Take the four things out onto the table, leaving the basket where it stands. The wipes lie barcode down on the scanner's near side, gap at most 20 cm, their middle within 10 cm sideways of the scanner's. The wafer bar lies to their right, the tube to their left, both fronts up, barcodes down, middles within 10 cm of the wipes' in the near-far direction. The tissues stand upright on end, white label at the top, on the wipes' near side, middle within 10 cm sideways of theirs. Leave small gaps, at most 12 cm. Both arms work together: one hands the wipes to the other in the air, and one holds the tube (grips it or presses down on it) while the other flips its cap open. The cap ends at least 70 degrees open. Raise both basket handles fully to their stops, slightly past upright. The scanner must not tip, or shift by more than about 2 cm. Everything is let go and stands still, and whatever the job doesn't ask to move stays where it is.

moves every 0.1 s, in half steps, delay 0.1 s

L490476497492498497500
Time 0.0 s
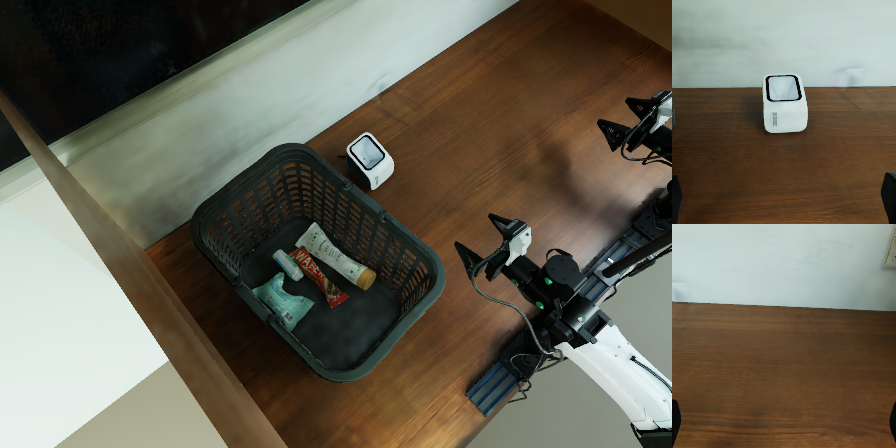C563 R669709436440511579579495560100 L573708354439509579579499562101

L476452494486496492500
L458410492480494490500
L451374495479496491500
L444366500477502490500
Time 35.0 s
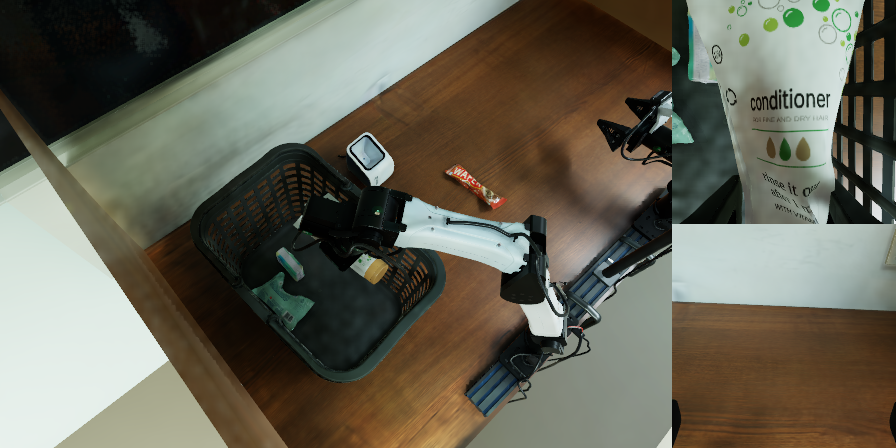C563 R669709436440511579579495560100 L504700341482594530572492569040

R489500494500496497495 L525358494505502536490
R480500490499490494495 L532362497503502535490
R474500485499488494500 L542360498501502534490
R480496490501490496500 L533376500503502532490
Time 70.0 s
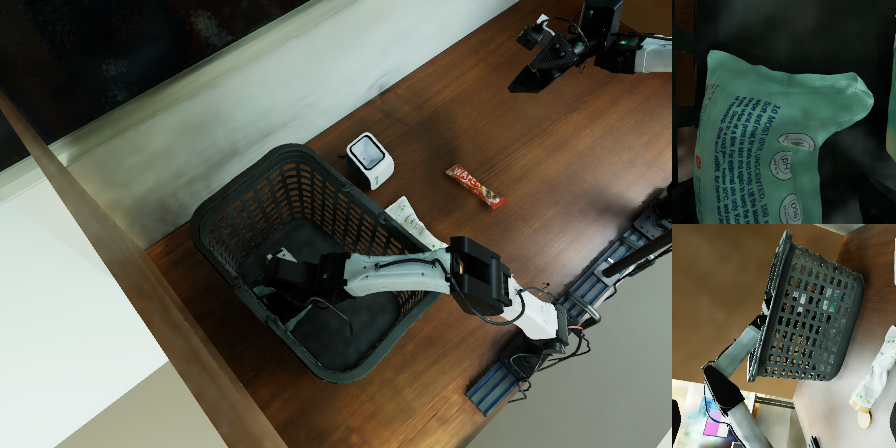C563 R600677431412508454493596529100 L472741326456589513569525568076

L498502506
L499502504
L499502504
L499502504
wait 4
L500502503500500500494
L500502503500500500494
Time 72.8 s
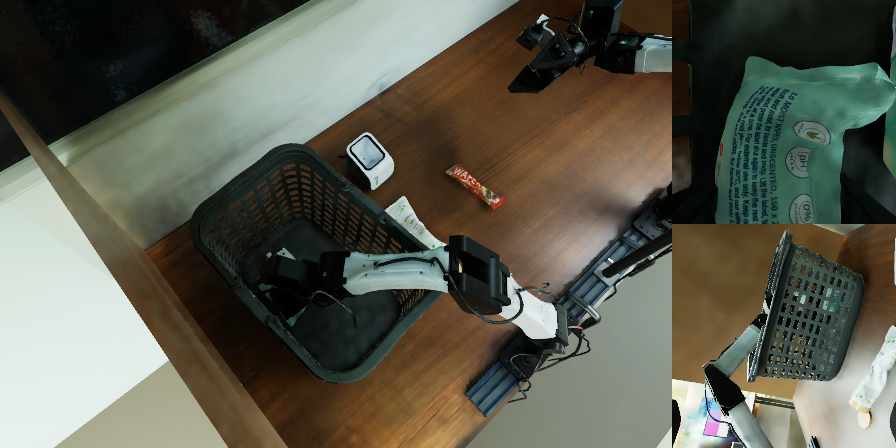C563 R600677431412508454493596529100 L471741327455589513569525567053

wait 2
L502480497
L505464494
L505434491
L504404488
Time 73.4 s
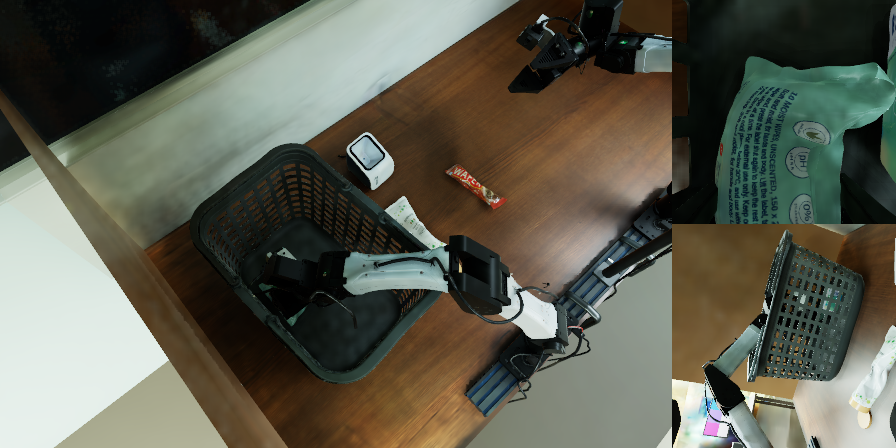C563 R600677431412508454493596529100 L472741327457589513570524567053

L493386487501500508500
L489364489506498515500
L486344492510498520500
L494334495512498520500
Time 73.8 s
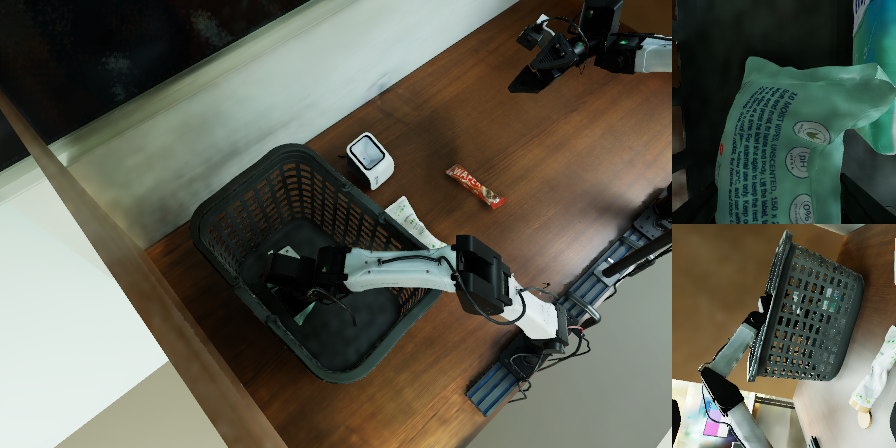C563 R600677431412508454493596529100 L477735327465592514572517567053

L488356496510498520500
L499364504512498520500
L513372510516496515500
L525366514520496513500
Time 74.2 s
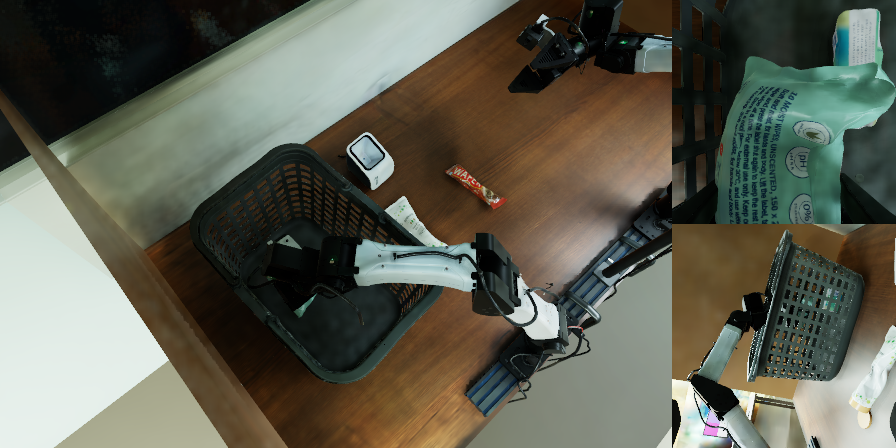C563 R600677431412508454493596529100 L478722328463591519572514568053

L513376513518496516500
L518372516517496518500
L527372521517496513500
L533372526519496512500
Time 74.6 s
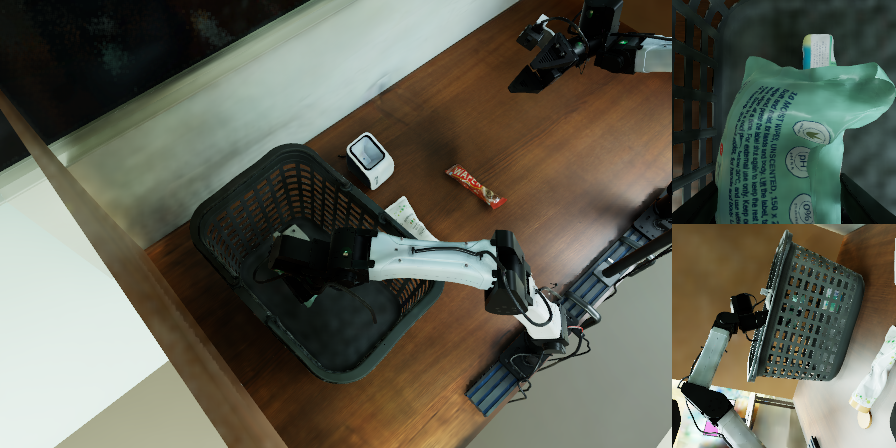C563 R600677431412508454493596529100 L483712330464590526570508571053

L532366530521498516500
L539366535521498516500
L540376536519500515500
L542378540520500513500
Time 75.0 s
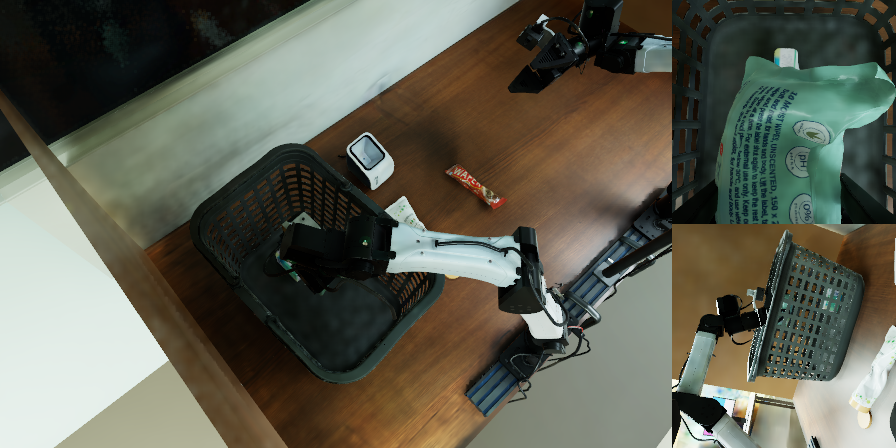C563 R600677431412508454493596529100 L488702333465588532569502572053

L548380540521498512500
L540392533519498512500
L545390537519498512500
L549388538520500510500
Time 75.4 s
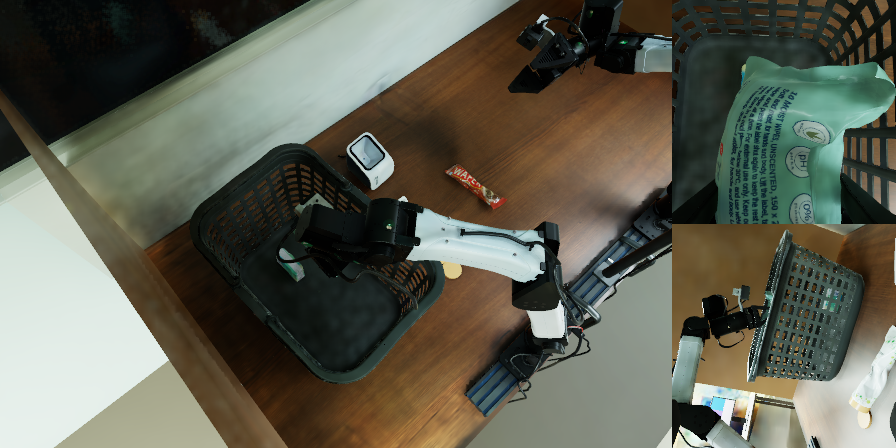C563 R600677431412508454493596529100 L496691339465585540568494573053

L542404530516500512500
L544400534517500513500
L553402536518498509500
L564404542521500506500
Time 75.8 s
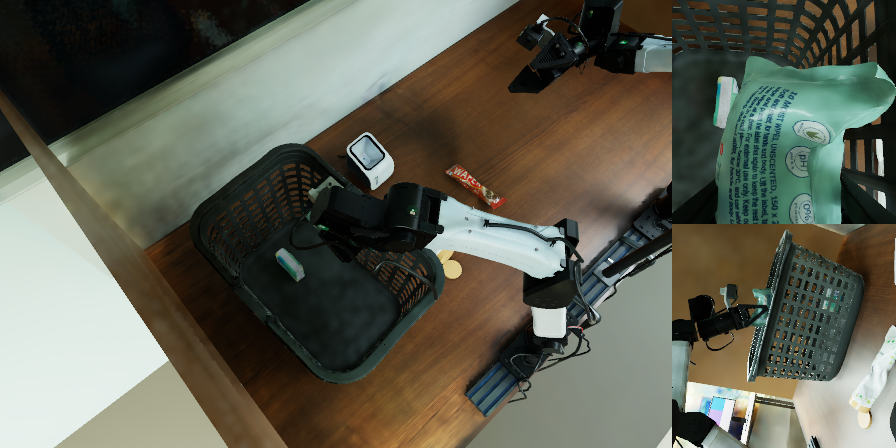C563 R600677431412508454493596529100 L501683343465582545568489573053

L567404547522500507500
L572406548524500506500
L578418550523500500500
L581440553522502494500
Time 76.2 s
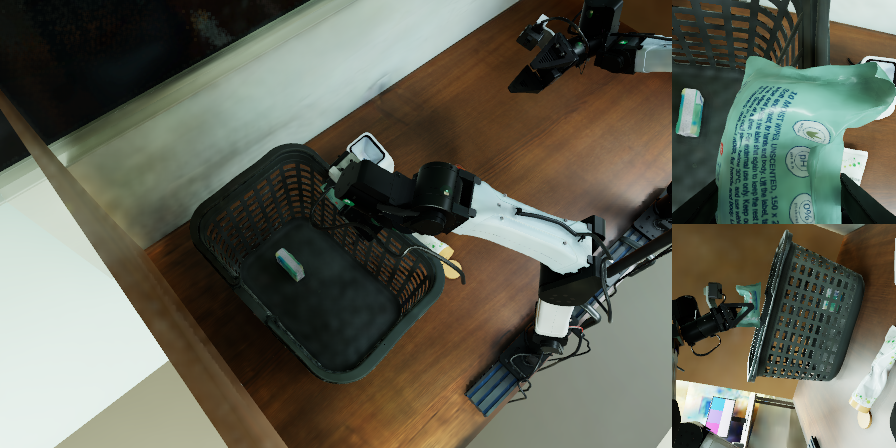C563 R600677431412508454493596529100 L511672352466577554568481571053

L581458555520502490500
L578470556521502489500
L577472557521502489500
L580476554521502489500
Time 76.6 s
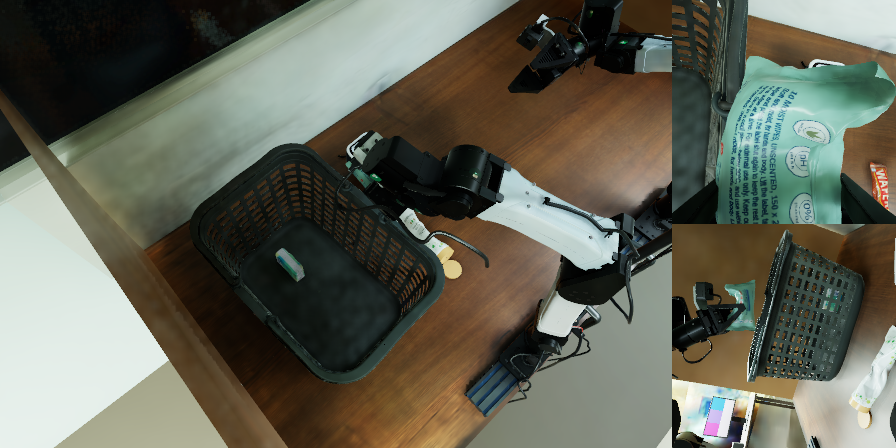C563 R600677431412508454493596528100 L521669360471574561568471567053

L580478554521502489500
L578482553520502488500
L576486552521502486500
L576490552519504485500
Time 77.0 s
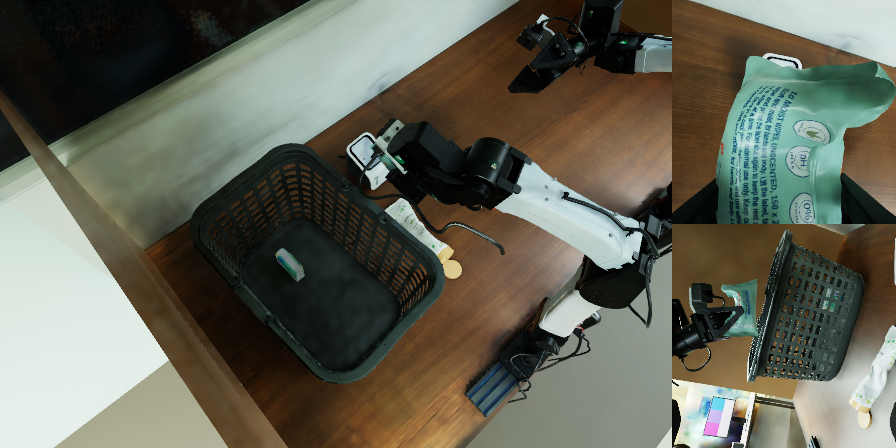C563 R600677431412508454493596528100 L534670372480569569567458561053

L578492550519504485500
L576492549519504485500
L576494549519504485500
L574496548518504483500
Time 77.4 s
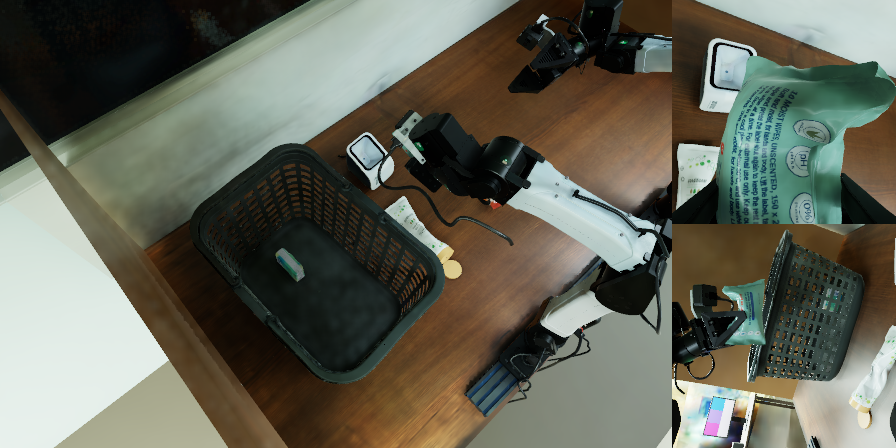C563 R600677431412508454493596528100 L545673382488564576565447555053

L574498548519504482500
L574498548519504482500
L574500545518504481500
L575500543518504481500
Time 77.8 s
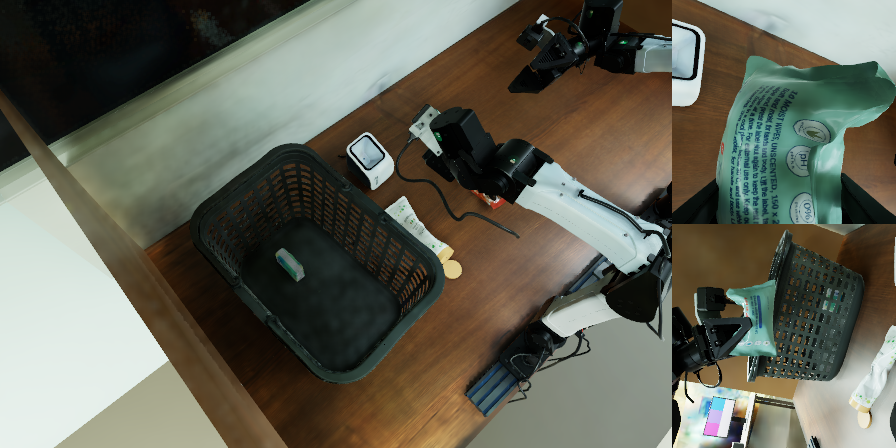C563 R600677431412508454493596528100 L556677391497557582561436547053

L572500544518504481500
L572500544518504481500
L572500544516504479500
L572502541516504479500
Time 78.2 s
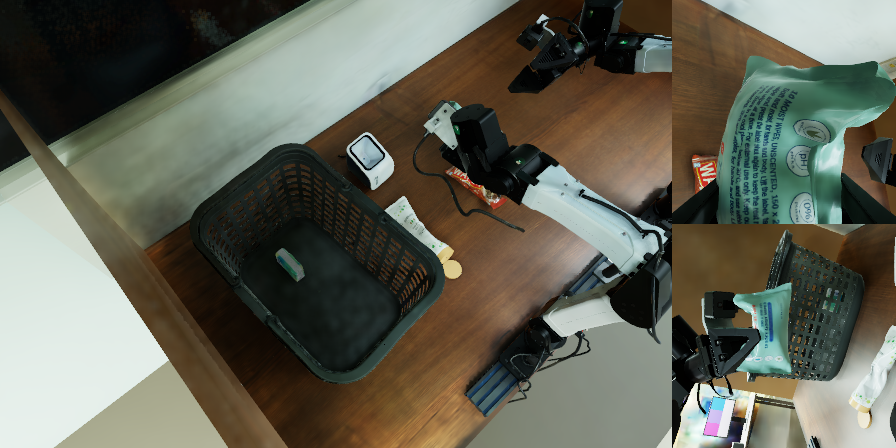C563 R600677431412508454493596528100 L567680400505549587557427538053

L569500538515504481500
L547494524511500486500
R491498495501500498500 L539490518510500487500
R483498489502500497500 L534488519510500490500
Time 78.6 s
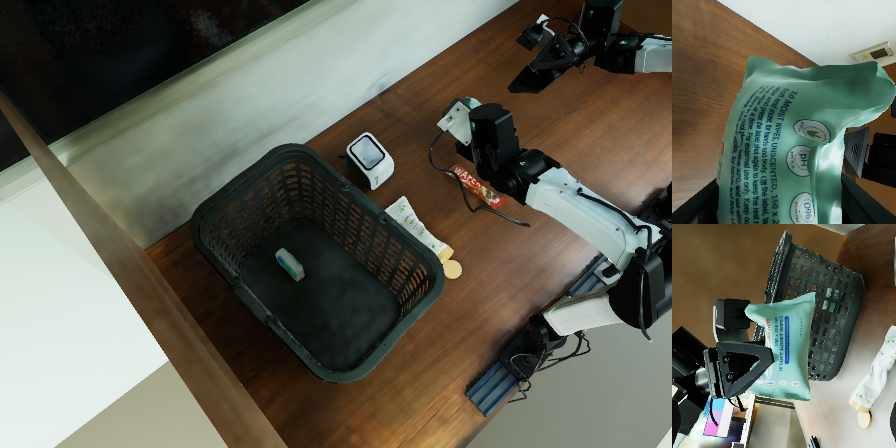C563 R600677431412508454494596528100 L578684407513543589550419531053

R477494490507502498500 L535488520511500493500
R477486490509500502500 L525488514508500496500
R476478494512500504500 L517488511505498496500
R477474497514502505500 L513488510507498498500
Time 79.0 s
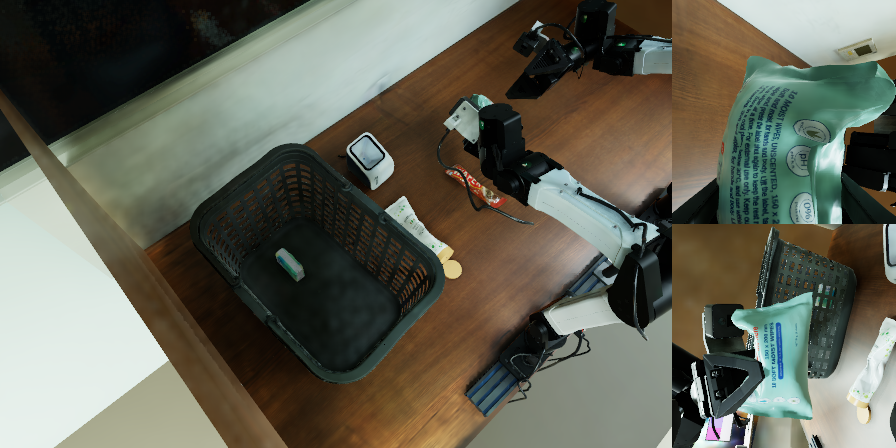C563 R599680429412512455499597526100 L583685411517539591546416527053

R477472497514500505500 L514490511506498499500
R477474497514500505500 L513494510504498498500
R477472500512500507500 L511494511
R477474500512500507500 L509494512506496499500
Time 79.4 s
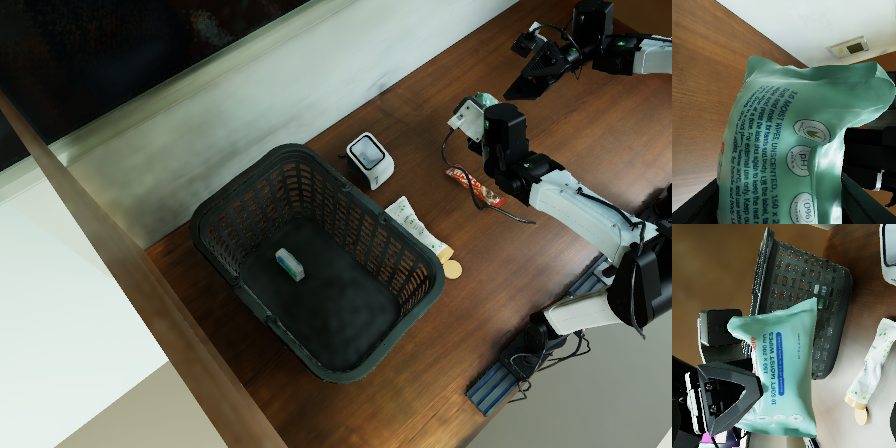C563 R597680428412514455501596527100 L586685412519536591545414525053

R478476498511500506500 L506496512
R482478501511500506500 L499498507
R483478502511500506500 L495498506500494503500
R486476505509498507500 L491496505500494503500
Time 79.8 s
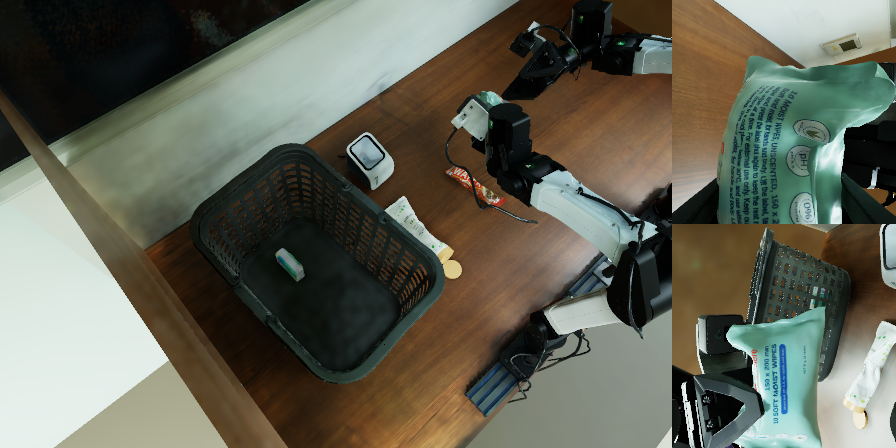C563 R596679427411515456502596529100 L588685413521534592543413523053

R486476505509498507500 L491496505502494504500
R488476503508498506500 L491496505502494504500
R488478503508498506500 L491496505501494506500
R489486501506498505500 L492498504
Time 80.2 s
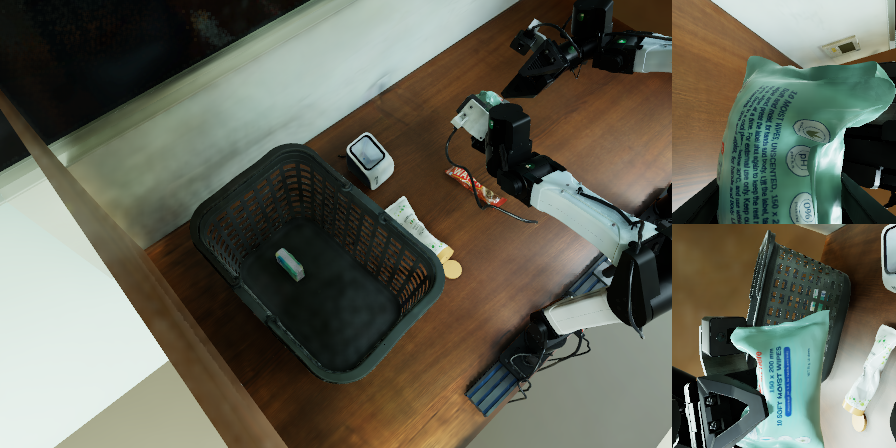C563 R595677428411515457501595531100 L588685413520533592543412522053

R493498502 L495496504
R495506504 L496496502
R496508502 L499496502
R497506500 L499496502
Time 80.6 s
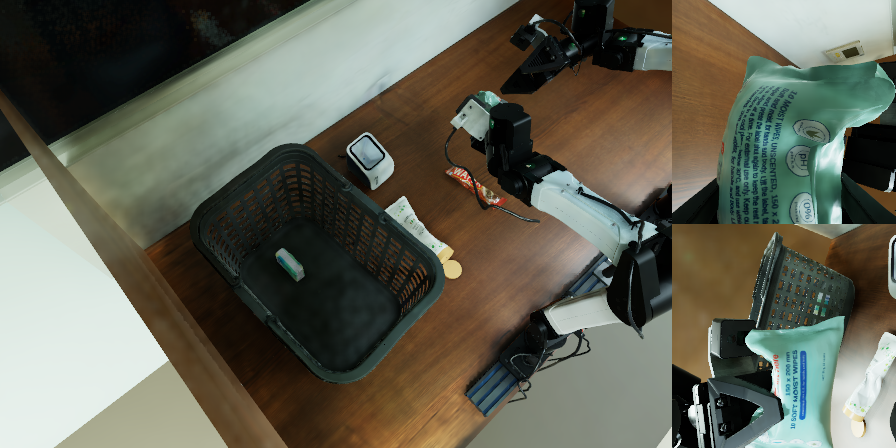C563 R594676428411514457498594534100 L587685414518534592543413524053

L500494500
L502494501
L502494501
L500494500
L499494502
L499494502
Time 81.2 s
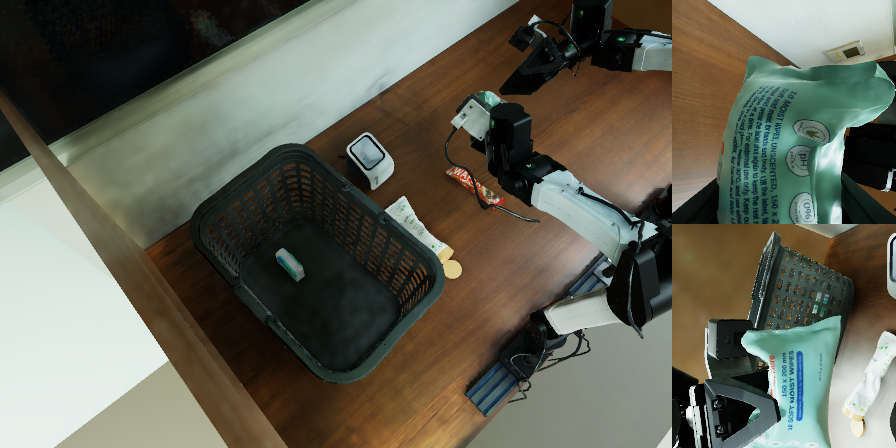C563 R594676428411514456499594533100 L587685414518534592544413524053

R476508492 L499494502
R452512480 L499494502
R440516473 L499494502
R444514477 L500496500
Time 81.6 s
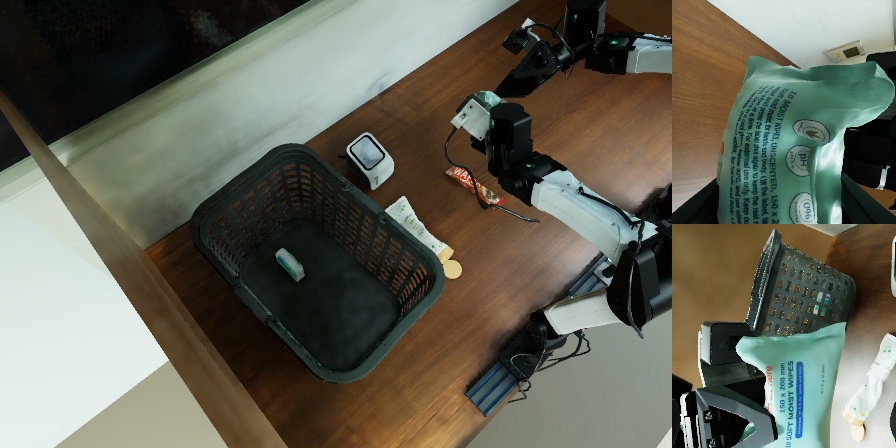C563 R590677426412514455498594534100 L587685414518534592544413524053

R459506491496504499500
R465502496497506500500
R472500496
R475500493
